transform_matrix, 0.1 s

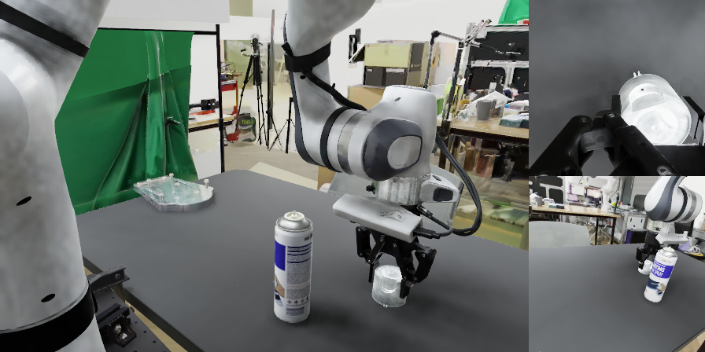R 524 -110 29, 0 -1 -100, 1 100 -1, 58. Camera -55 -416 436, 64 70 -31, 74 -67 0
matrix: -1.000 0.012 -0.003 0.524 0.012 1.000 -0.006 -0.110 0.003 -0.006 -1.000 0.029; gripper: 0.058

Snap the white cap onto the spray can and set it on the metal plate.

matrix: -1.000 0.010 -0.007 0.523 0.010 1.000 -0.003 -0.110 0.007 -0.003 -1.000 0.044; gripper: 0.017
